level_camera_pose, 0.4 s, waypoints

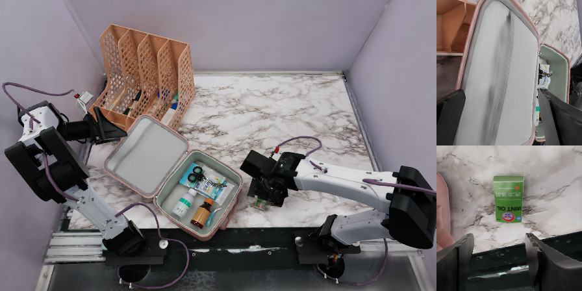R 143 780 251, 3 97 24, 95 5 -31, 53. L -329 689 434, 77 42 48, 58 -77 -27, 79. Camera 854, 0 87 49, 100 0 0
R536695313503597524595505469053 L418672359577542548558423473079

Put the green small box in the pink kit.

R538699313510597523594499467054 L418672359578541548558423473078
